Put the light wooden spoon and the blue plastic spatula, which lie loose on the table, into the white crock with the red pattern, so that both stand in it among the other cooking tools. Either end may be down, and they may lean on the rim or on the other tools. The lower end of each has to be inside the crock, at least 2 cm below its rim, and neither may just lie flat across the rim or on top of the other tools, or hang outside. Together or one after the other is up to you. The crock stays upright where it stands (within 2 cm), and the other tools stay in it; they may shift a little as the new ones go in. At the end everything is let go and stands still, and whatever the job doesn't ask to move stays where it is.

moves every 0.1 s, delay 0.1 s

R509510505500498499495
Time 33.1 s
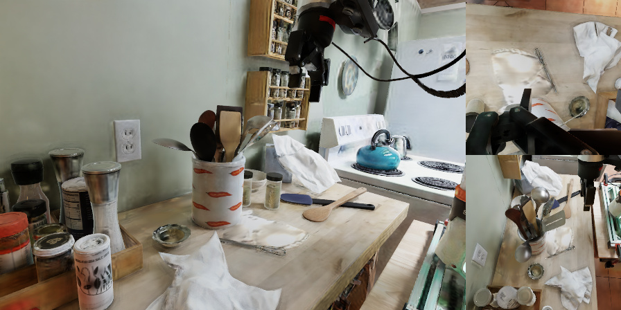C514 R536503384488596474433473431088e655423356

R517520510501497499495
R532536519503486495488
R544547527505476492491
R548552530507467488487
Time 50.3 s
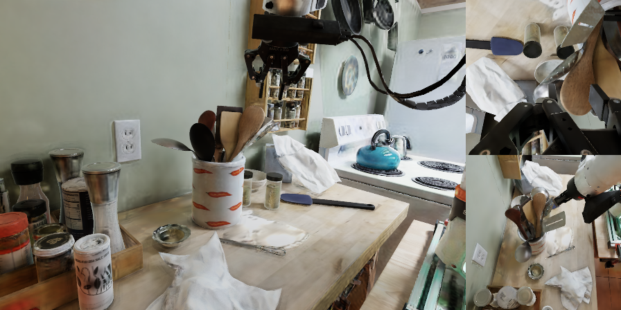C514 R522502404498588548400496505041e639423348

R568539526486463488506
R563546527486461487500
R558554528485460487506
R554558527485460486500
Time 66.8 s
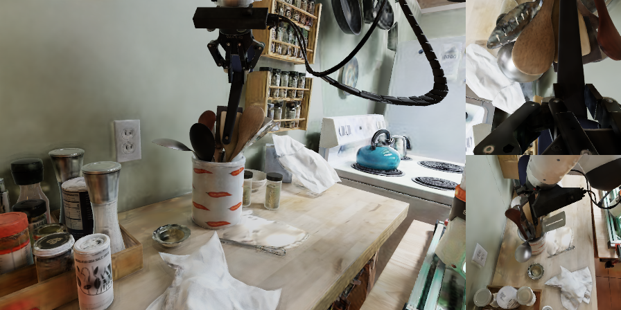C514 R503493423509587548403497524030e615421375

R487552486
R488548487
R488545488
R488541489
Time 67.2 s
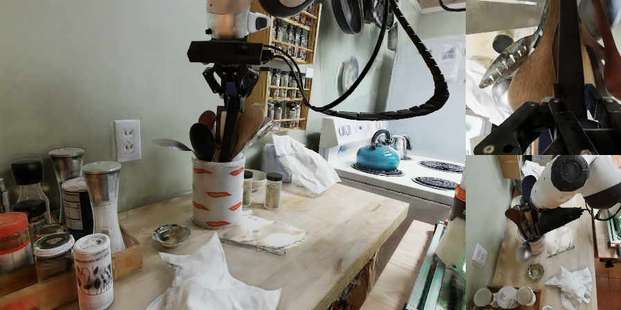C514 R501510419509587548403497524030e611422376

R488538489
R488535490
R488533490
R489530491
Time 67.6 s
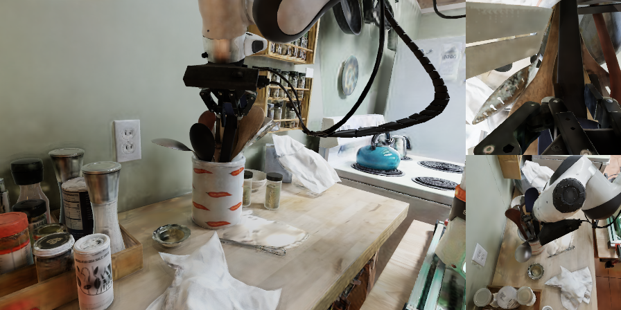C514 R500522416509587549403497524030e607424378

R489527492
R490523493
R490521493
R491514495
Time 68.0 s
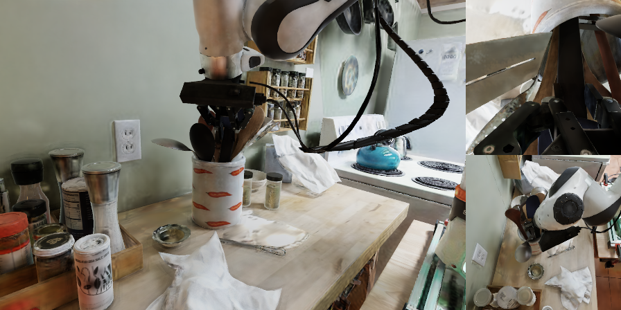C514 R499530414509587549403497524030e603425379

R492509497
R492505498
R493504498
R493504498
R493504498
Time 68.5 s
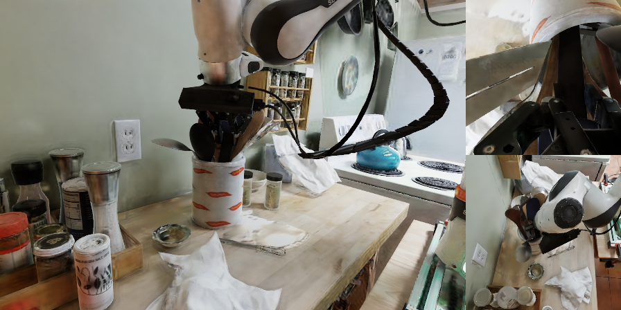C514 R498532413509587549403497523030e602426379

R494504499
R495503499
R495503500
R496502500
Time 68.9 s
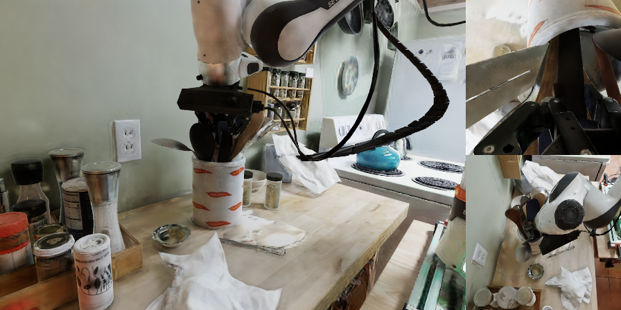C514 R497532413508586550403496523030e602426380

R497502500
R498501500
hold
hold
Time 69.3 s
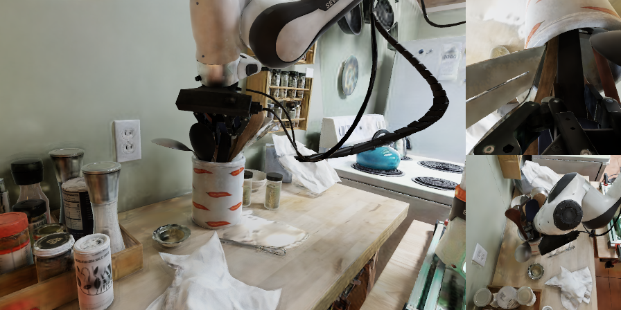C514 R496533413508587549403496524030e601426380

hold
hold
hold
R502498499500500499516
R504497499501500499516
